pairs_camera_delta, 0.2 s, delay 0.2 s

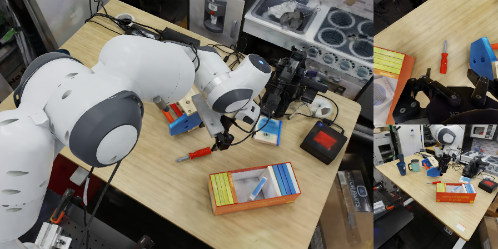R 66 46 1035, -35 57 74, -39 -81 44, 89. Camera 1032, 0 -50 -87

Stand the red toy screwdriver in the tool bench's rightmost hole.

position x=+4 y=+9 z=+20 rotation rx=-1.5 ry=-0.6 rz=+2.8
